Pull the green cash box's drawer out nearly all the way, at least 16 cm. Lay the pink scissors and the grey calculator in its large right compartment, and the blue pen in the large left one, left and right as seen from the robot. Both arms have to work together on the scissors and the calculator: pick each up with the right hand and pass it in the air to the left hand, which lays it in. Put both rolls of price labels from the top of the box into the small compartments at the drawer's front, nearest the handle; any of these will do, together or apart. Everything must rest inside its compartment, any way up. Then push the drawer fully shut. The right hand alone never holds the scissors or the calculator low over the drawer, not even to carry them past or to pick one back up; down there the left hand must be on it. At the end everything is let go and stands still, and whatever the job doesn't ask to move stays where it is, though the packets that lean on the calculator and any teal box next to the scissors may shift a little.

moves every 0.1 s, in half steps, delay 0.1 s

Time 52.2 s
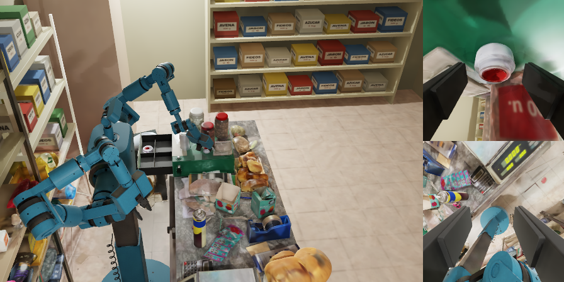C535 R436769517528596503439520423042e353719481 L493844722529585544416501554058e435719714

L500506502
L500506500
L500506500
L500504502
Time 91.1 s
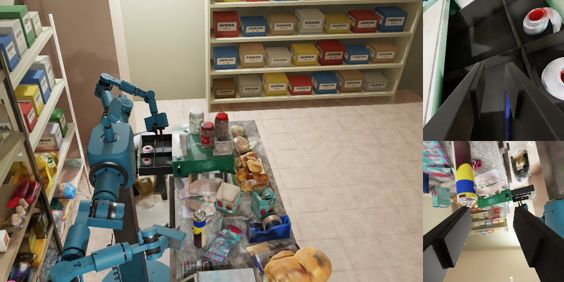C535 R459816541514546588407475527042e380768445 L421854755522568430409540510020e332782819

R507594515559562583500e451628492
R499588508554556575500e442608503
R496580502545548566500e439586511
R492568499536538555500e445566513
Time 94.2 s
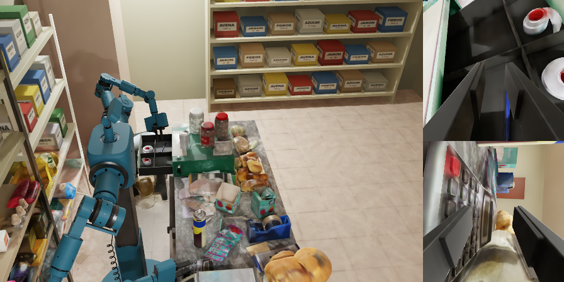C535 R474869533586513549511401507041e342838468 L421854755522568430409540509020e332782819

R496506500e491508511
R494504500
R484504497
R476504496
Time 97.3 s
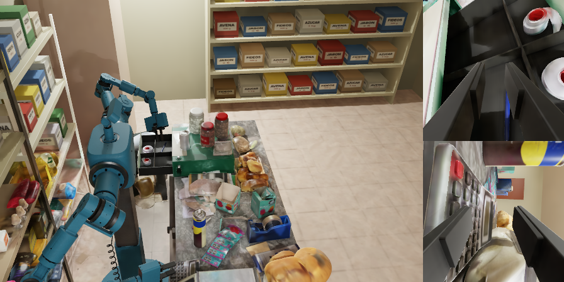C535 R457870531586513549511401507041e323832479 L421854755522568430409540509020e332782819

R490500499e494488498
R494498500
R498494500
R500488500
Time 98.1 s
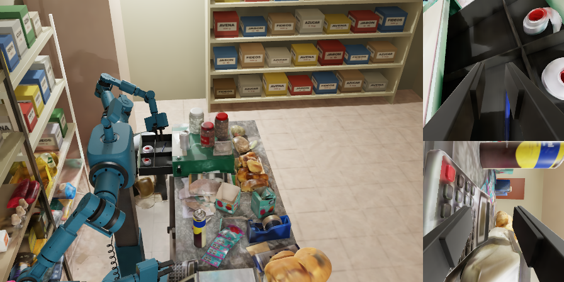C535 R455867532586513549512401507041e322829478 L421854755522568430409540509020e332782819

hold
hold
R496500502502500498500e493504511
R482500502504500494500e475514538
R466502501507502489500e456524569
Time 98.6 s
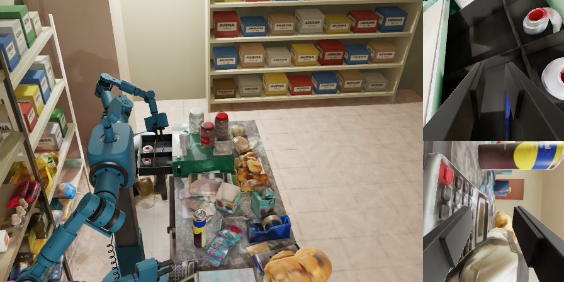C535 R454866532586512550510401506041e321829480 L421854755522568430409540509020e332782819

R456502502509502485500e451526584
R456502502509504487500e455522583
R470504500505504492500e471514558
R488502499e488506525
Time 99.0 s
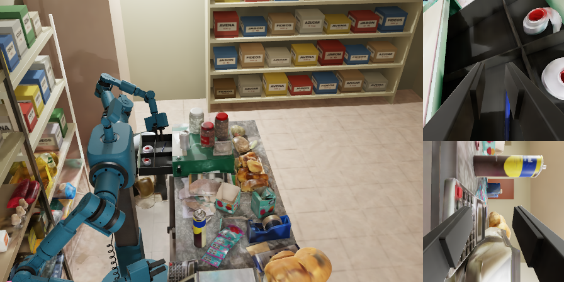C535 R446866533587501549501400500041e312833494 L421854755522568430409540509020e332782819

hold
hold
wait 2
R500526498e505518506
R500576494500498500500e519546518
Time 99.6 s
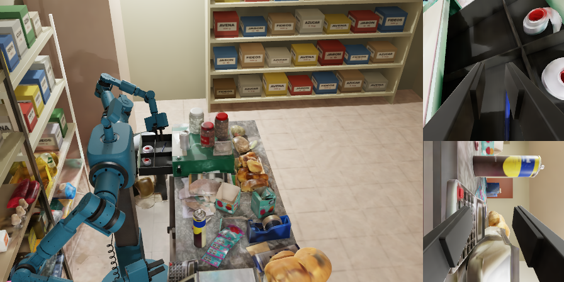C535 R445867532587500549500400500041e311835497 L421854755522568430409540509020e332782819

R500582496e522554520
R502540498e513528511
R502508500
hold
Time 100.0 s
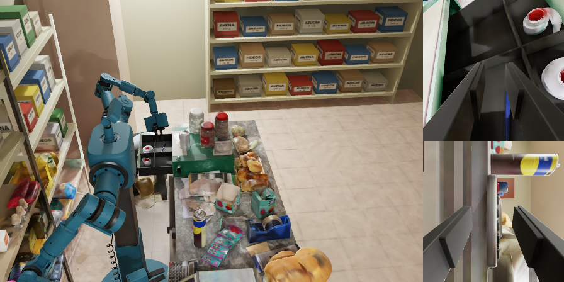C535 R445879531587500549500400500041e314841500 L421854755522568430409540509020e332782819

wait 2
R522500502e515512487
R562500505e545534472
R570498506e551538468
R536496505e528520482
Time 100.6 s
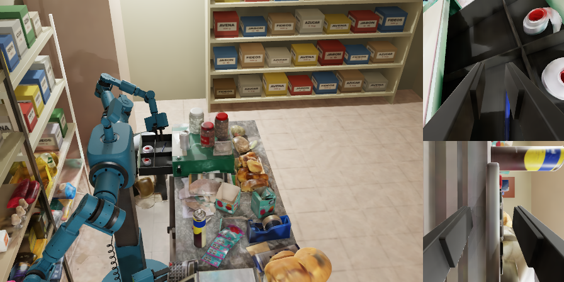C535 R452879532588500548500400500041e318845497 L421854755522568430409540509020e332782819

R508498503
hold
hold
hold
R500498500502500500460 L500500500500500500530
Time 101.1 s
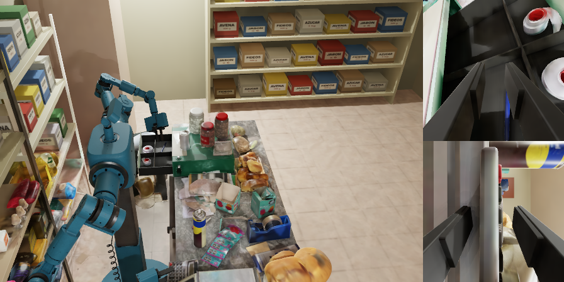C535 R455879532587500549500400500041e321847495 L421854755522568430409540509020e332782819

R500500500500500500460 L500500500500500500530
R500500500500500500471 L502500500500500500518
R500500500500500500484
R500500500500500500484
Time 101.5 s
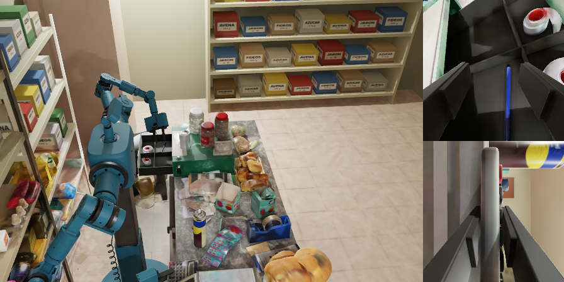C535 R455879532587500549500400499017e321847495 L421854755522568430409539509050e332782819

R500500500500500500484
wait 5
R506474502e499488486
R513426511e497466464
R509416517e497462462
R501458512e500480480
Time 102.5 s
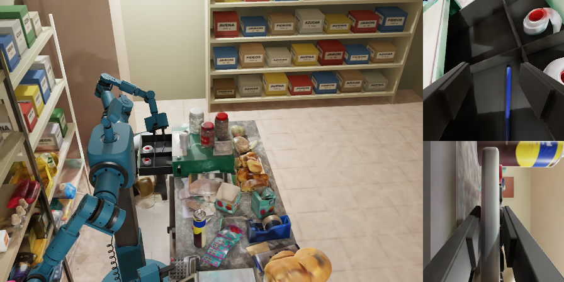C535 R457870533588500548500400500017e321843491 L421854755522568430409539509050e332782819

R500492504
hold
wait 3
R516478501506496497490e519508484
R555424509519486490490e565524447
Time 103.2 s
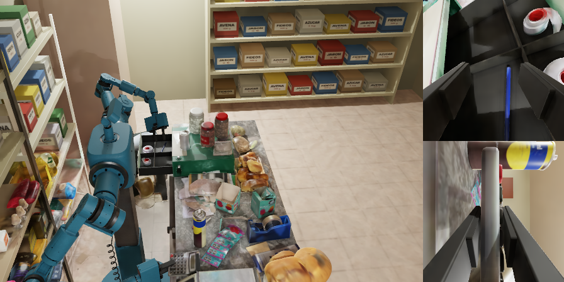C535 R457867534587500549500400500017e321841489 L421854755522568430409539509050e332782819

R591360520529474484490e618530409
R598312526532464481490e654518388
R578300529526462482490e657492393
R550324524517468487490e630472414
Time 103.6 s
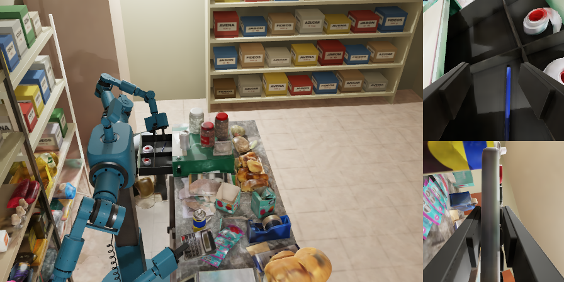C535 R475835538574478563493403476017e345845471 L421854755522568430409539509050e332782819

R523386516509478493490e581472447
R507456507502492496490e534486479
R502492502
hold
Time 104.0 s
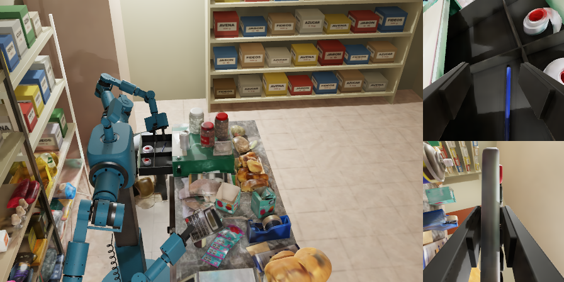C535 R479815541564471571492405469017e361841460 L421854755522568430409539509050e332782819

hold
hold
R500500498496500500490e502496496
R502506494488502495490e501484490
R505514486475504490490e502468480
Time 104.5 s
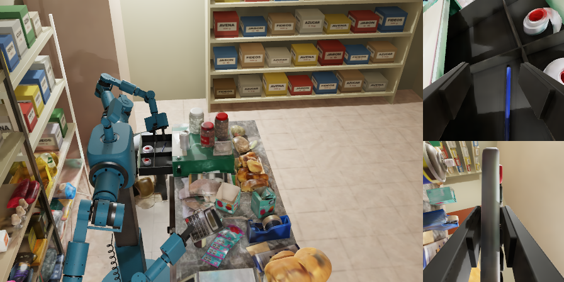C535 R479816542564472571491405470017e361840460 L421854755522568430409539509050e332782819

R508520477461506487490e500450470
R511522469450508480490e503434464
R515524463440508475490e507418458
R518524457430506472490e512402457
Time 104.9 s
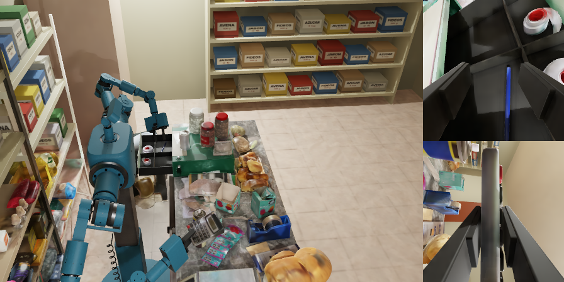C535 R481819538565483574480402496017e361831455 L421854755522568430409539509050e332782819

R522520454420502467490e519392459
R526512450411496460490e529376460
R532504451405490456490e539366467
R540494455402484454490e550358474
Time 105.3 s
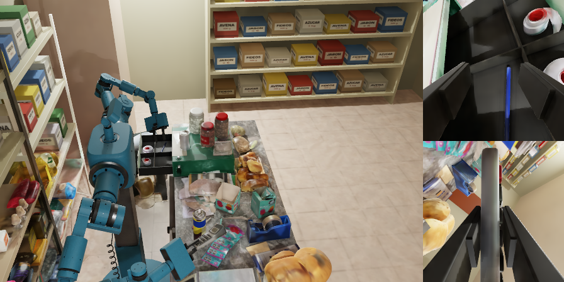C535 R486824526566515574453432556017e366805445 L421854755522568430409539509050e332782819

R545482464398474449490e563352485
R554472476396466447490e576348498
R563462495396458445490e589350513
R567454520394448443490e600354528
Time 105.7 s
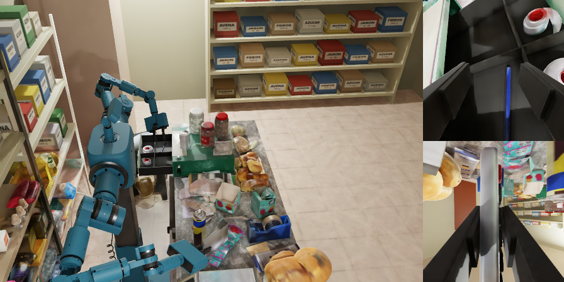C535 R495821519564540566429498570017e377778442 L421854755522568430409539509050e332782819

R570452548398440443490e611362545
R572448576404432444490e617374560
R567454606408426444490e622390574
R563458638412420443490e627400589
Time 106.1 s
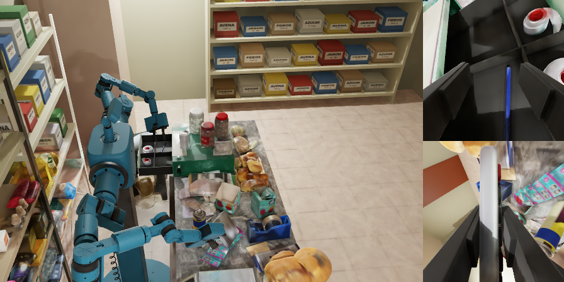C535 R512809530559561553430572496017e403747454 L421854755522568430409539509050e332782819

R550466665418414443490e628416601
R532476689426410444490e625434611
R513488706434410444490e621450618
R492500716442410447490e614464624
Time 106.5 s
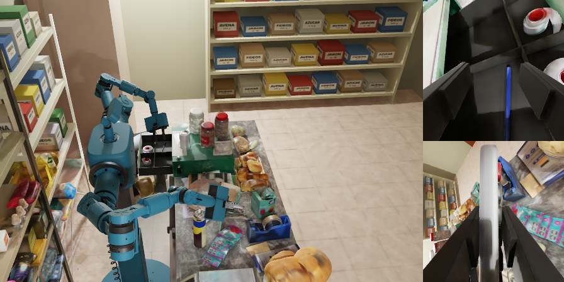C535 R522802565555566551492565424017e429730475 L421854755522568430409539509050e332782819

R468508720450410450490e606480627
R446514718460412452490e594492626
R426518709468416455490e582502623
R414520693475420460490e570510618
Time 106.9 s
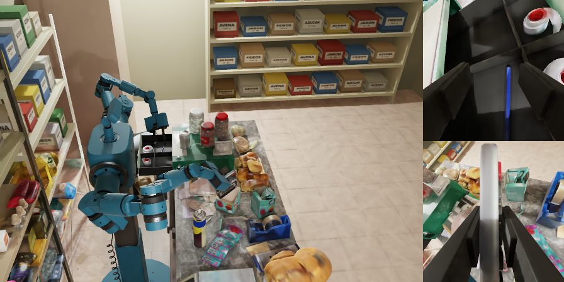C535 R514803610543567560563524427017e450726500 L421854755522568430409539509050e332782819

R405518677481426462490e559516609
R403516650487436467490e546518598
R401514632492444471490e537520587
R411510607496452478490e528518573
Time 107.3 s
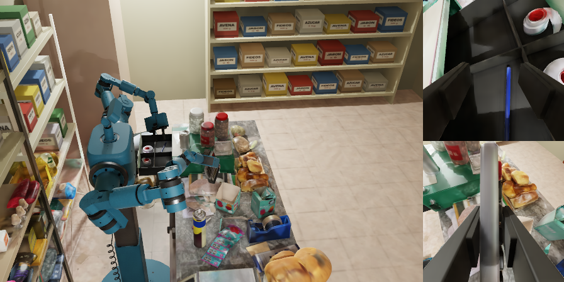C535 R498807641529567569593497464017e461728520 L421854755522568430409539509050e332782819

R425508582498462482490e521516558
R443504557499474488490e515512541
R465502533499484492490e508508525
R485498515500494498490e503502510
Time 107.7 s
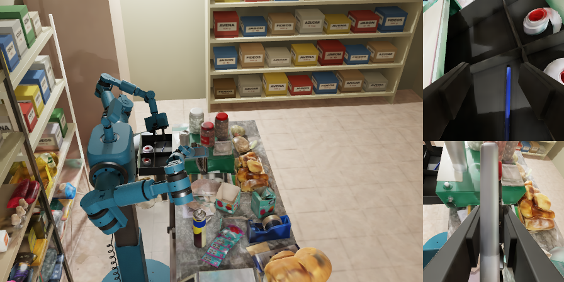C535 R482808660518565574598481493017e466732532 L421854755522568430409539509050e332782819

R496498504
hold
hold
hold
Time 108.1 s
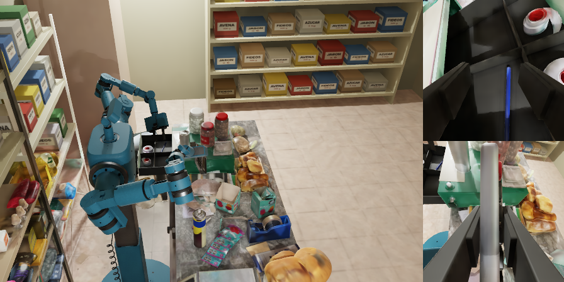C535 R481808660517565574598481494017e466732534 L421854755522568430409539509050e332782819

hold
L498498502e496496498
L498494504500496500500e492488495
L497486510498494502500e489478493
L497476516498492502500e487468491
L499470518500490504500e485458487
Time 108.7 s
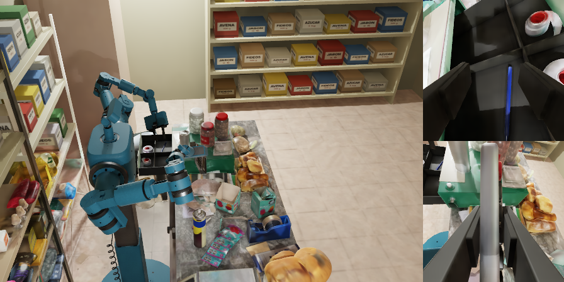C535 R481808661517565574598481494017e466732534 L421852756525568431408539506050e331778818

L498462520500488504500e485446483
L502454524498488504500e488434479
L504446526500488504500e494424475
L510440523502486504500e500414472
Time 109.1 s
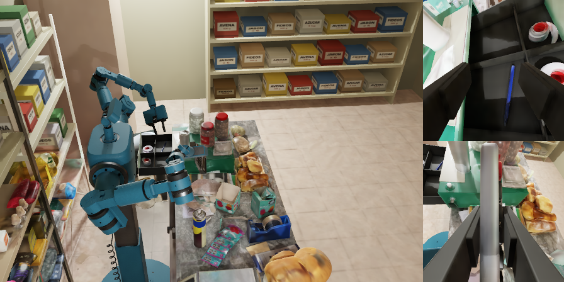C535 R481808661517565574598481494017e466732534 L421844760529567432407538498050e328769815

L518434520502488502500e511406469
L525430514502492502500e527400468
L536426505504492504500e541396465
L547426494504496504500e557394463
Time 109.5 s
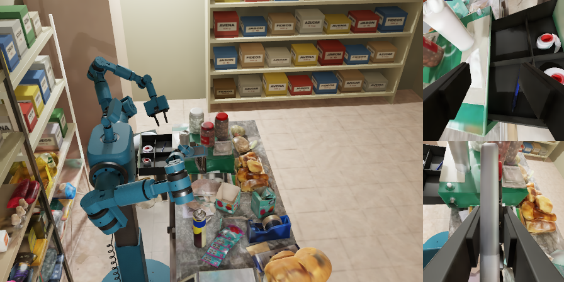C535 R481808661517565574598481494017e466732534 L427827764534568435407536490050e332747808

L556430479e573400462
L567432463500502502500e588404459
L575440446500506504500e602414458
L580448428498510504500e618424460
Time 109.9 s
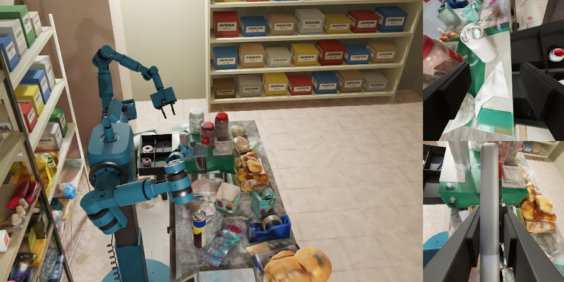C535 R481808661517565574598481494017e466732534 L440811758533569436407536490050e348726800

L584460411494512503500e626438458
L585472397490514505500e636452459
L580480384487516507500e640468461
L573490376485516509500e636484463
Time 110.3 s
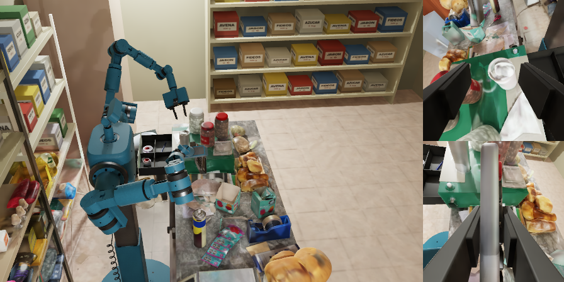C535 R481808661517565574598481494017e466732534 L459802738525566429406533497050e375714791

L567498371481514508500e634498463
L557502374479514508500e625510466
L546506377479514508500e617520468
L538508381477512510500e609528469
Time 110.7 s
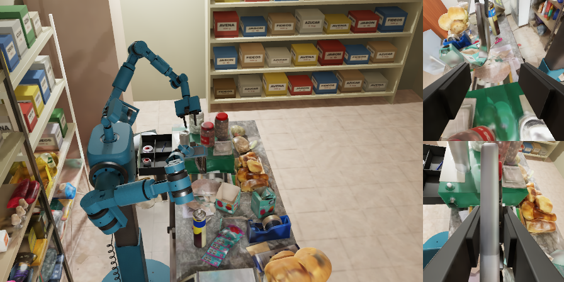C535 R481808661517565574598481494017e466732534 L473800711514555418404528503050e402714783

L529506390477508510500e597534472
L524506404479506510500e582534477
L519506419481506510500e570534480
L513504437485504507500e555530485
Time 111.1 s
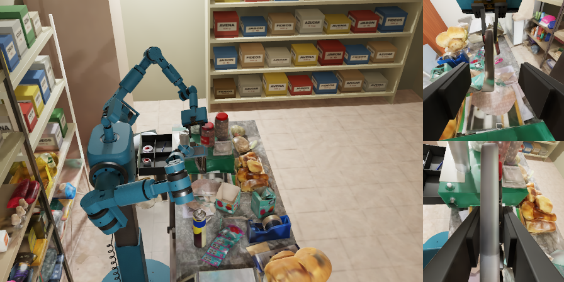C535 R481808661517565574598481494017e466732534 L479801689505542409402522504050e421720778

L510502455490504505500e537522489
L504500474494502503500e523514494
L501502490e508506497
hold
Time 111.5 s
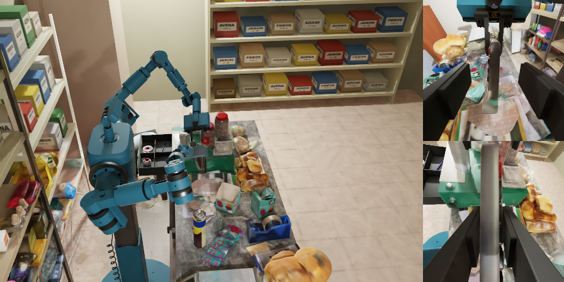C535 R481808661517565574598481494017e466732534 L481801681502536407402519505050e428724776

hold
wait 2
L504508472e517506487
L507526420496502498500e547520464
L500532408e554524458
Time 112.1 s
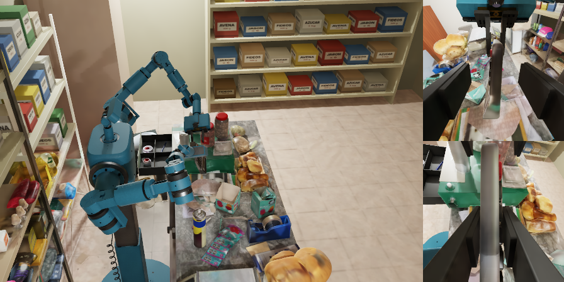C535 R481808661517565574598481494017e466732534 L482803676503535406402520505050e430725774

L496516455e526512480
L497502490
hold
hold
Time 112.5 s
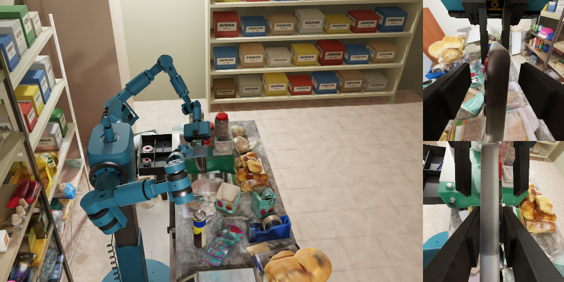C535 R481808661517565574598481494017e466732534 L481806667502534406402520506050e436728770

hold
L500500500500500500460
L500500500500500500460
L500500500500500500462
L500502500500500500478
